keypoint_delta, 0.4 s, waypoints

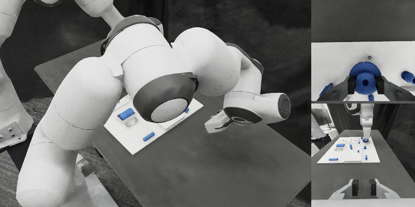R 218 788 729, -47 70 53, 75 0 66, 20. L -14 873 1036, 0 100 0, 66 0 -75, 33. Camera 922, 0 71 71, 100 0 0

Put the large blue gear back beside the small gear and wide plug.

R500500500503500503497500497 L544481463492501505502501494
